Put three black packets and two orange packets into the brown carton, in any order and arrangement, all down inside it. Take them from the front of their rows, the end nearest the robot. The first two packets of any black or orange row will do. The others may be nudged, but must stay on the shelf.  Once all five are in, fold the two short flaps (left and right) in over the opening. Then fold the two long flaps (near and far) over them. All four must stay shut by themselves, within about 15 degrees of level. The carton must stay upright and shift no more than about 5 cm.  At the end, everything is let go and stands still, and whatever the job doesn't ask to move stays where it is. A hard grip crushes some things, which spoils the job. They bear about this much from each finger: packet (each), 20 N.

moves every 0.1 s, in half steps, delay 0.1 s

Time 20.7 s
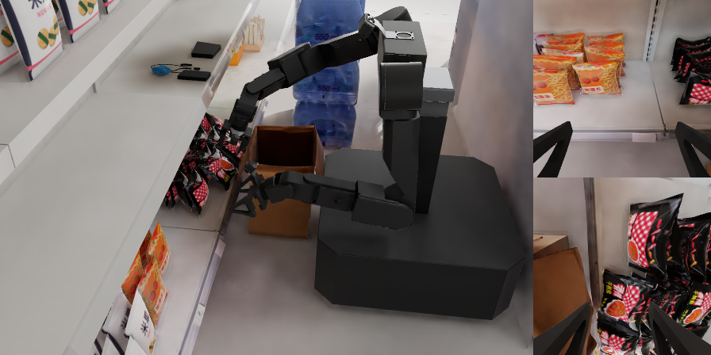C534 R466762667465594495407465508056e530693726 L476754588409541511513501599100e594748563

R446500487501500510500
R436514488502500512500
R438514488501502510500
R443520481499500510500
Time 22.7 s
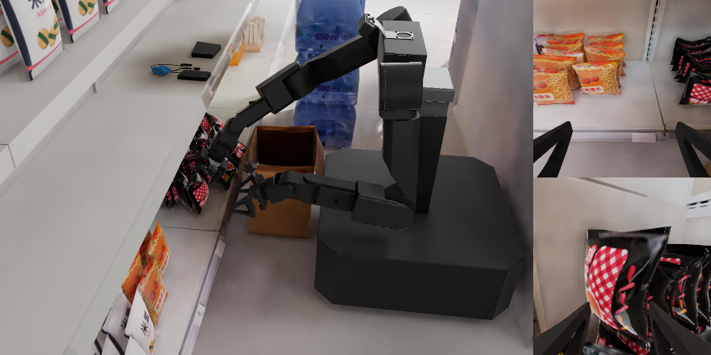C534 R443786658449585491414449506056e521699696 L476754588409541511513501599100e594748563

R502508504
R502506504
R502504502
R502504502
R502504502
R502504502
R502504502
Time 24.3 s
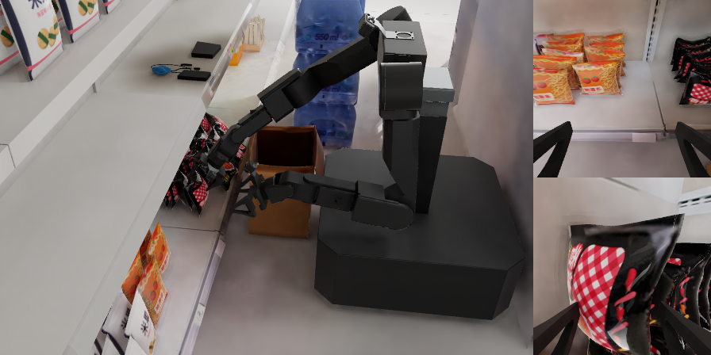C534 R439792661439579492421440506077e521702689 L476754588409541511513501599100e594748563

R537516509501502478500
R543512509501502474500
R531508504496500482500
R517508504497500490500
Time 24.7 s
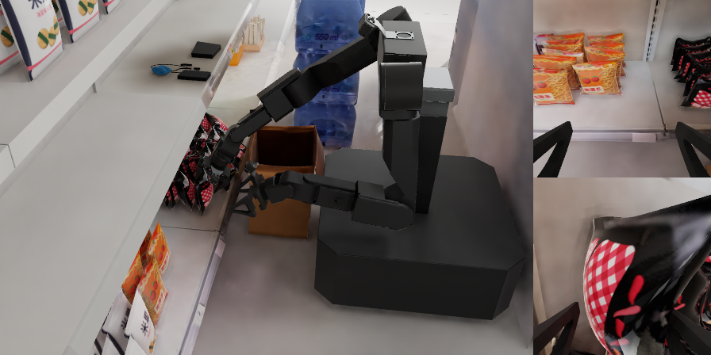C534 R446796662451587494413452505078e521702689 L476754588409541511513501599100e594748563

R514506498495500491500
R516508498497502490500
R506512503498504496500
R502512500
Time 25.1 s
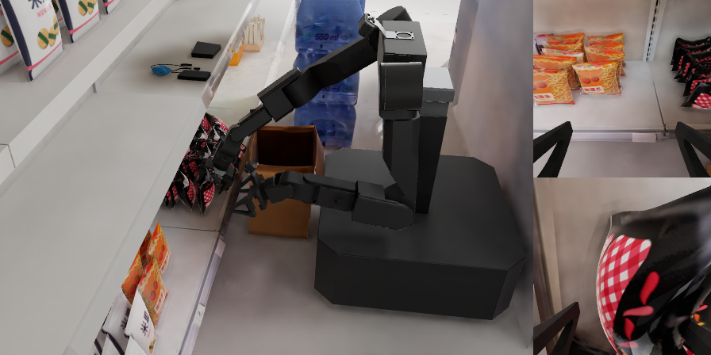C534 R449798663457590493410457506078e521703689 L476754588409541511513501599100e594748563

R504516498498502502500
R503516496
R506518497
R504514499
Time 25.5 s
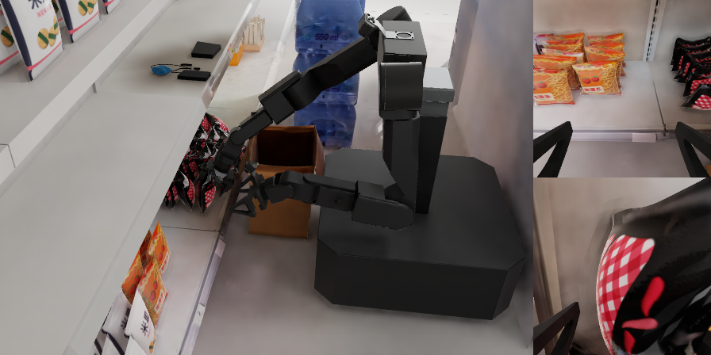C534 R449801662455589492410456507078e522704687 L476754588409541511513501599100e594748563

R502508500
R502504502
R502502502e503504508
hold
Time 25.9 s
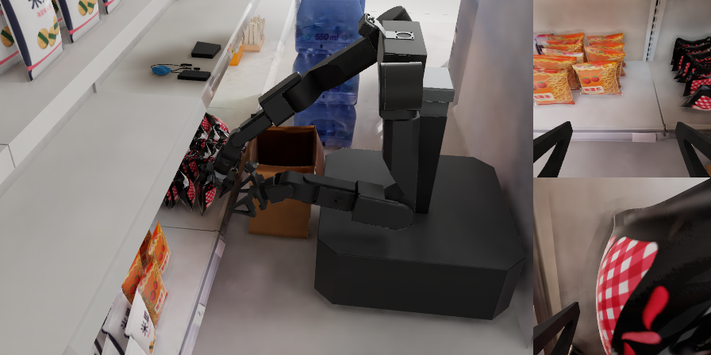C534 R449801663455589494411455504078e522704684 L476754588409541511513501599100e594748563

R503502494492506499500
hold
R504502499
R504502498
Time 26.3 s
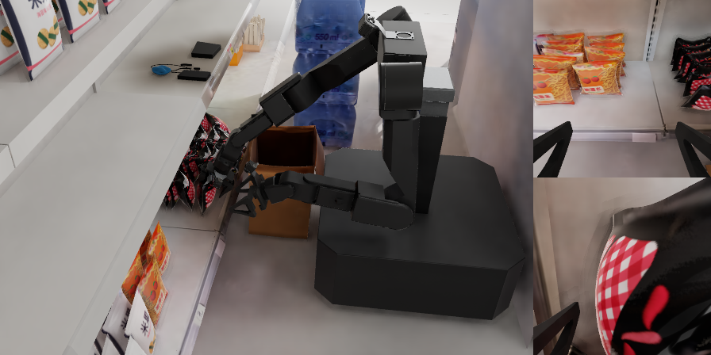C534 R449801662455589492411456508078e522704685 L476754588409541511513501599100e594748563

R501500496
hold
hold
R500500500500498500495
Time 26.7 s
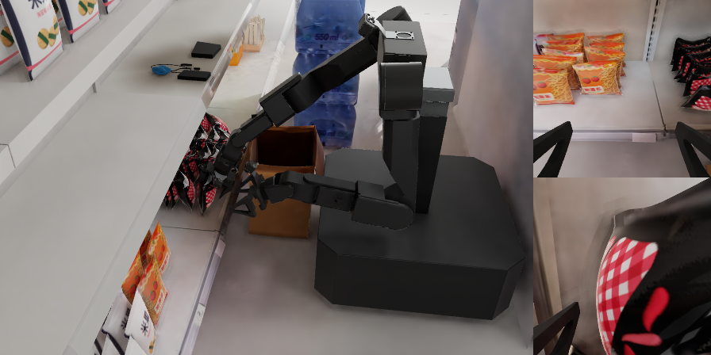C534 R449801662455589492411456508078e522705685 L476754588409541511513501599100e594748563

R500500500500498500495
R500500500500500500495
R500500500500500500495
R502500498500500500495
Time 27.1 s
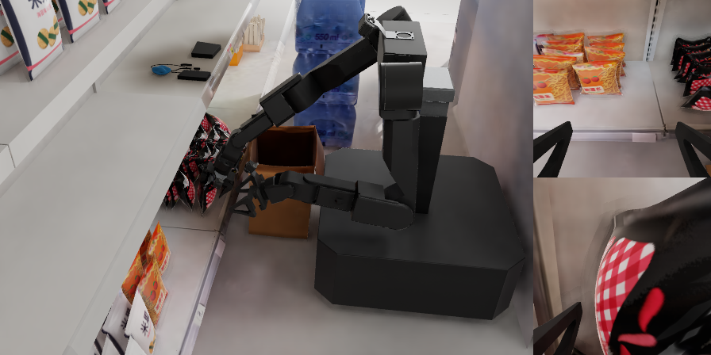C534 R449801662455589491411456507071e522705685 L476754588409541511513501599100e594748563

R502500498500500500495
R501500496500500500495
R501500496500500500495
R501500496500500498495
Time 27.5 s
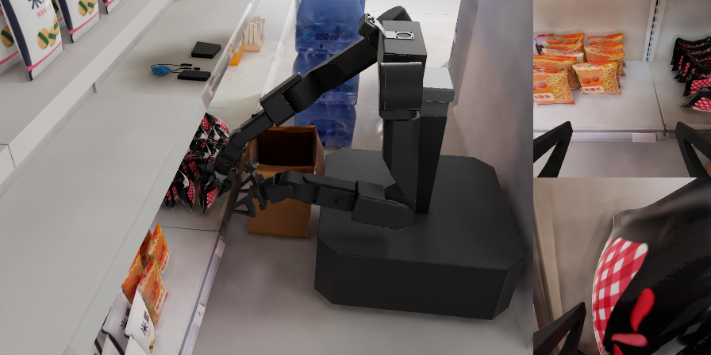C534 R449801661455589492411455507065e522705686 L476754588409541511513501599100e594748563

R503498496499500496495
R503494496499500496495
R501492494499500496495
R501490490497500494495
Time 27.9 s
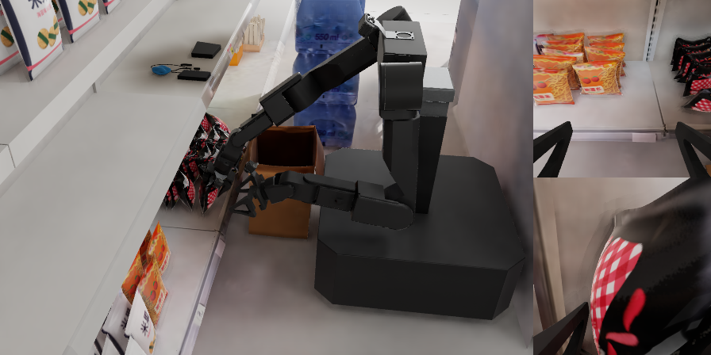C534 R450801661457590492410457507058e522704686 L476754588409541511513501599100e594748563

R499488490497500494495
R497486494499500496495
R495484493499500496495
R493482489498500496495
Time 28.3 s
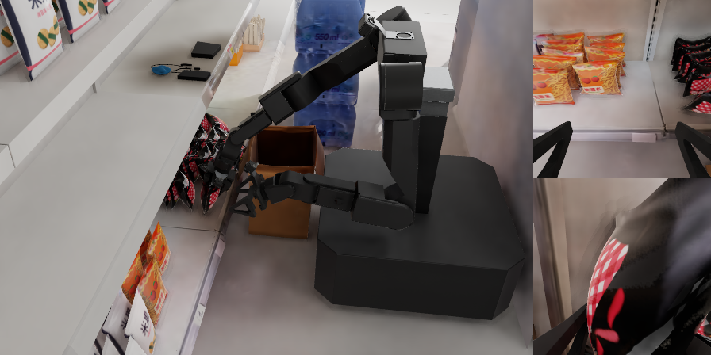C534 R451800661461592492408462507051e522704686 L476754588409541511513501599100e594748563

R491482491500502498495
R489480491500502498495
R489478489500500498495
R488476487500500498495
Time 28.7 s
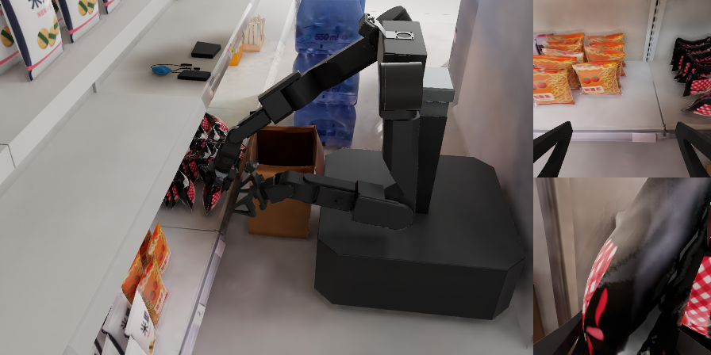C534 R452800660464593492407465507047e521703686 L476754588409541511513501599100e594748563

R486474484498500498495
R482470484498500498495
R478464483500500500495
R474460485500500502507
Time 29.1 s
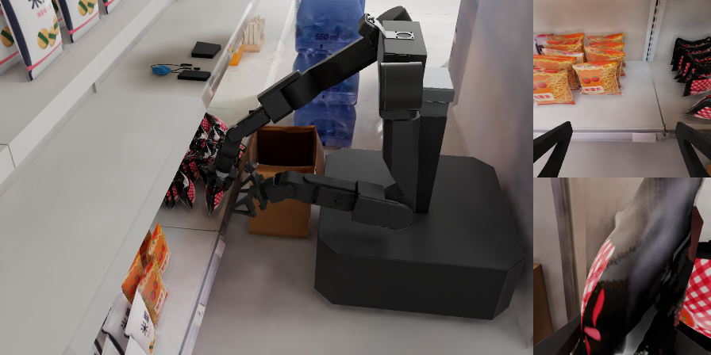C534 R455799658470595491405470507044e521702686 L476754588409541511513501599100e594748563

R470458490500500502500
R470456488
R470456486498500502500
R472462485
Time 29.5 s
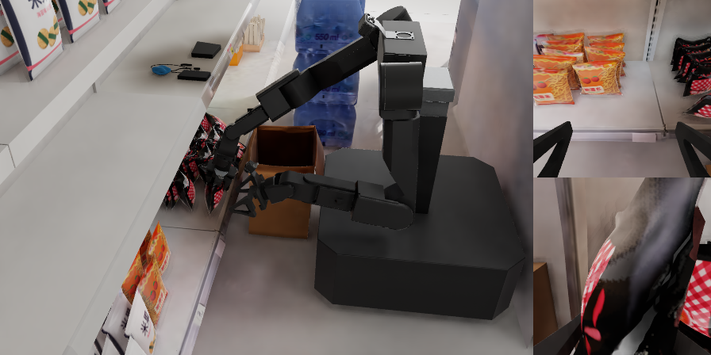C534 R454797658472596492404472507044e520701685 L476754588409541511513501599100e594748563

R470468490
R473472495501502506500
R476476499
R475476497
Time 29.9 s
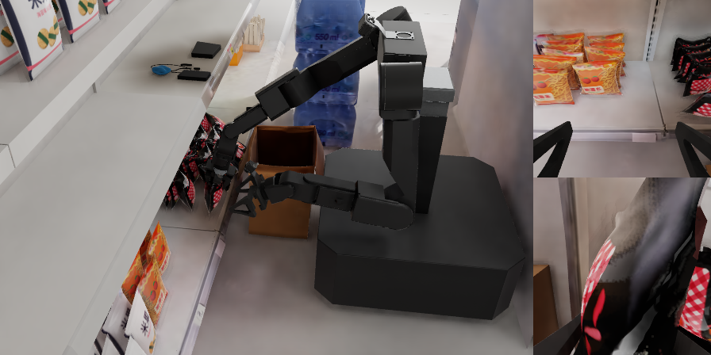C534 R454796657473596491404473506044e520700685 L476754588409541511513501599100e594748563

R477476497
R479478497
R487486496
R496496497
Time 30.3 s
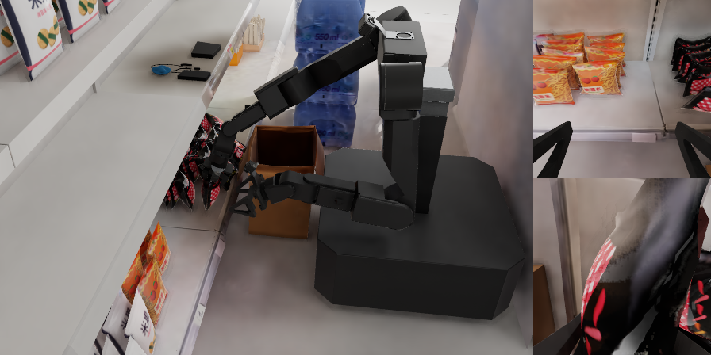C534 R451793657471595491404471507044e519698685 L476754588409541511513501599100e594748563

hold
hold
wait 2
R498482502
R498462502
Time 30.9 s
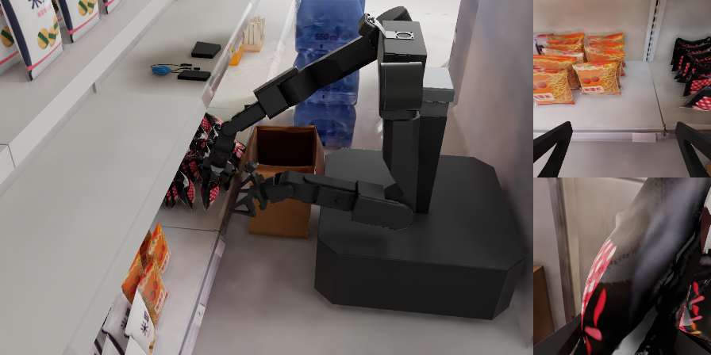C534 R451792657471595492405471507044e519698686 L476754588409541511513501599100e594748563

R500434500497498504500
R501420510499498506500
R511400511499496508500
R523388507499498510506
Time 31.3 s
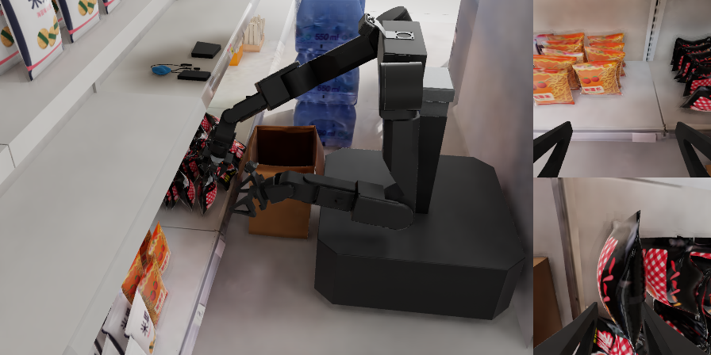C534 R452779660470595497405471510041e522698702 L476754588409541511513501599100e594748563

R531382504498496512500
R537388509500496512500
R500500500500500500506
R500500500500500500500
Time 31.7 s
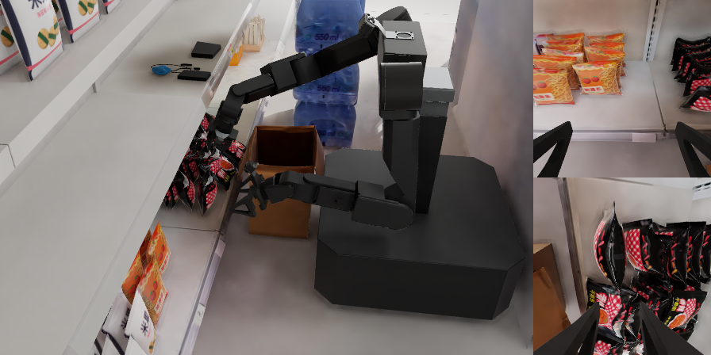C534 R453760662462593495408463511037e525697715 L476754588409541511513501599100e594748563

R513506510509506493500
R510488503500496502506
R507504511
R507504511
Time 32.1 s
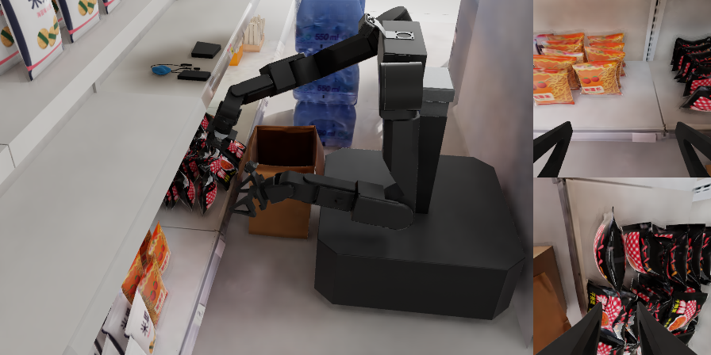C534 R455760662466594499407466512032e525697714 L476754588409541511513501599100e594748563

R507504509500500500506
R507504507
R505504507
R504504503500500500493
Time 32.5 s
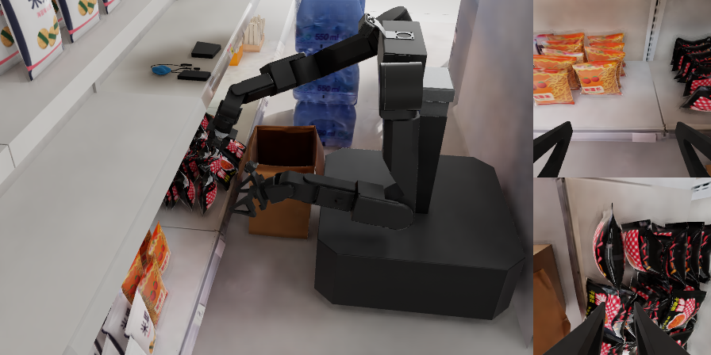C534 R455760663465594499407465511027e525697715 L476754588409541511513501599100e594748563

R504504499500500500495
R504506499500500500493
R504506499500500498494
R504506501500500498495
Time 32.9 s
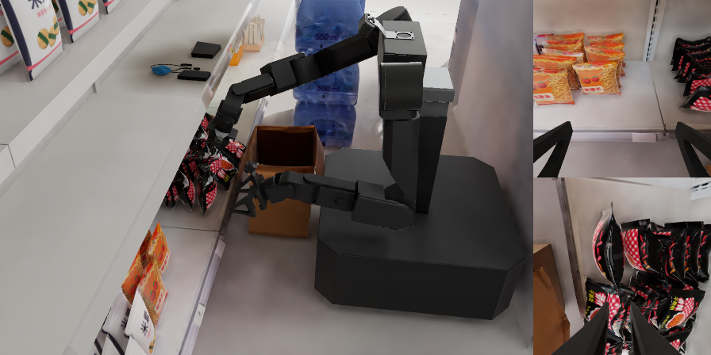C534 R455760663465594499407465511016e526697715 L476754588409541511513501599100e594748563

hold
hold
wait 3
R496530497499498504540
R489560493497496508540
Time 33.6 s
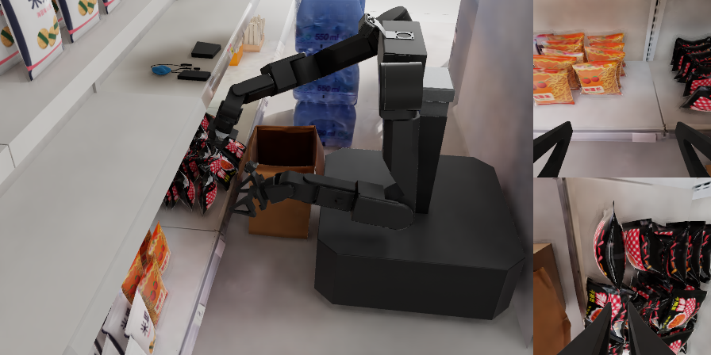C534 R454761662462592497408463511028e526698715 L476754588409541511513501599100e594748563

R498574496501498504540
R501582492502498502531
R493576477501494506520
R493568479501496504508
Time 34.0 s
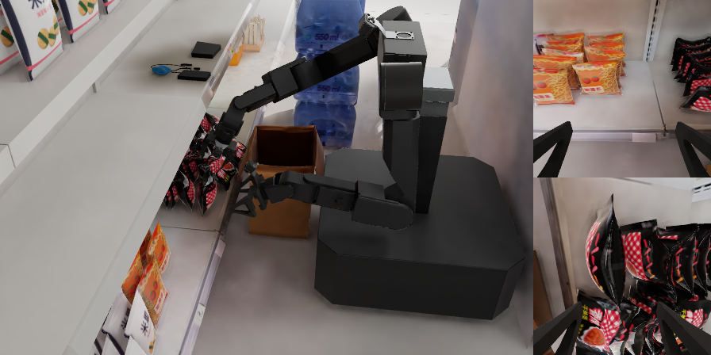C534 R452773663457590495410458510075e527701712 L476754588409541511513501599100e594748563

R496572484501496504500
R493576491501498506500
R501558494
R503548494504498499500
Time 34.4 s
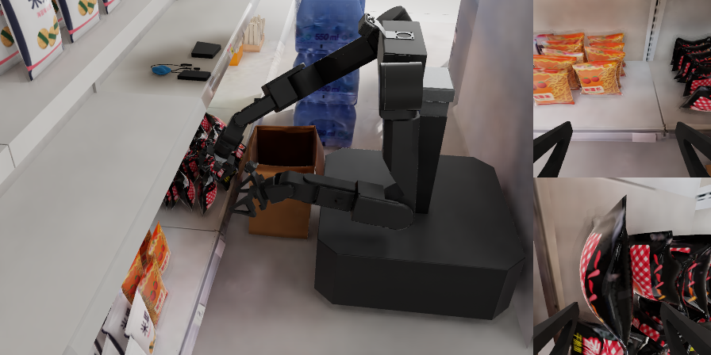C534 R450786661453588493412454510079e526704704 L476754588409541511513501599100e594748563

R493542493502498504500
R495530493
R501532490502500500500
R497530492502498502500
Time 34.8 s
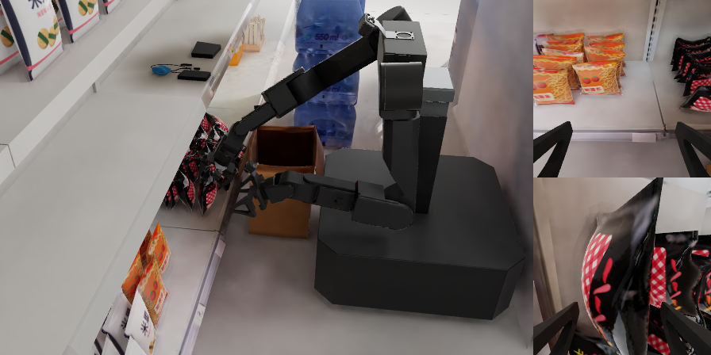C534 R448791661451587492413452509079e525706699 L476754588409541511513501599100e594748563

R497534494504500501500
R501524492
R503520492
R499516494502498502500
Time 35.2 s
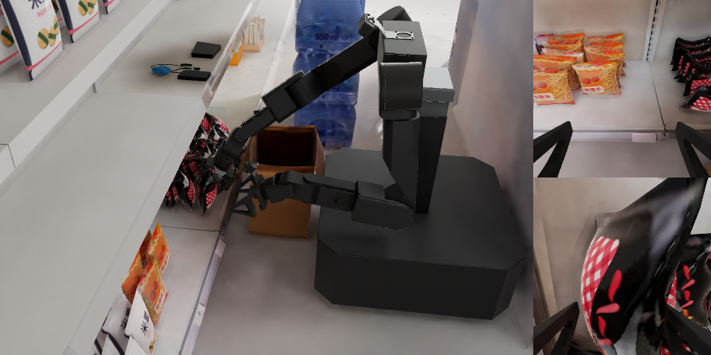C534 R448796661450586493414451510079e524707694 L476754588409541511513501599100e594748563

R499518492
R501520490
R501520490
R499516492502498502500
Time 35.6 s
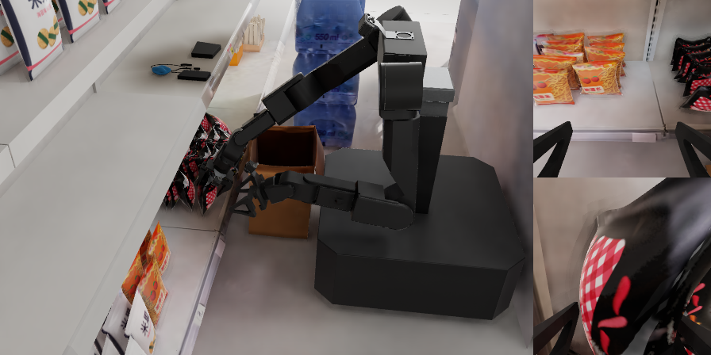C534 R447799660449586492414450510079e524707690 L476754588409541511513501599100e594748563

R499510494
R504506498
R503504492
R500502488
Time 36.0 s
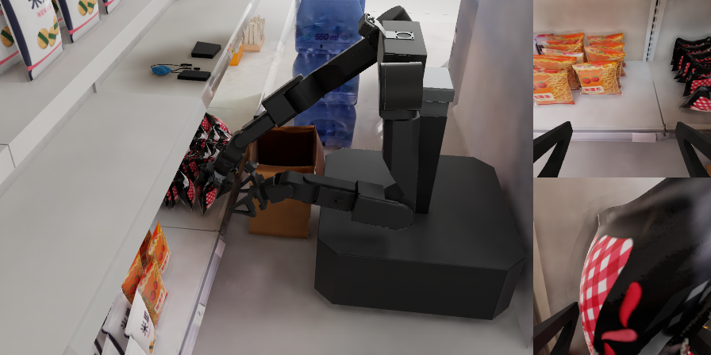C534 R447800661448585492414449510079e524707688 L476754588409541511513501599100e594748563

R501500490
R501500490
R500500488
R501498490
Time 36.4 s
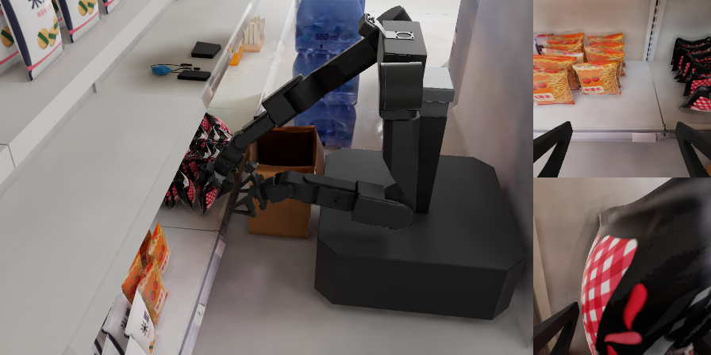C534 R447800661448585493414449509079e524707687 L476754588409541511513501599100e594748563

R499498494
hold
hold
R499498496500500498495
R501498496502500498495
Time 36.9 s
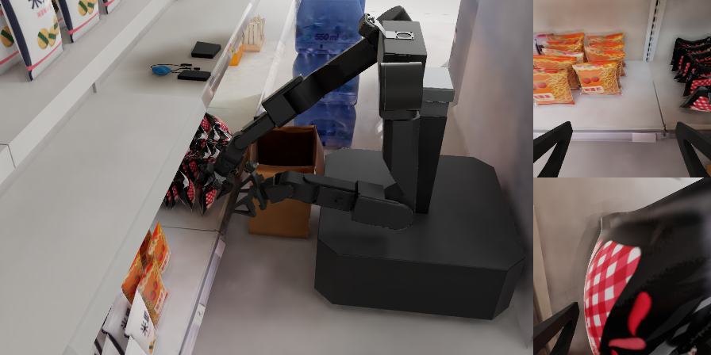C534 R447800660449585493414449509078e524707687 L476754588409541511513501599100e594748563

R501498496502502498495
R501498494499500496495
R499496494499500496495
R498494496499502496495
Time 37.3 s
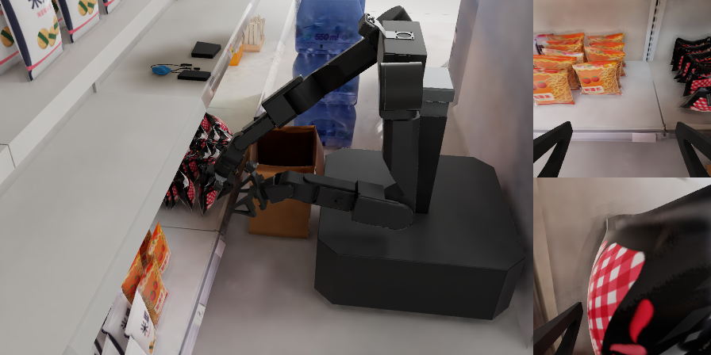C534 R448801659451587494413451508070e524707686 L476754588409541511513501599100e594748563

R499496496499502496495
R497494494498502496495
R499496494498502496495
R499496494498502496495
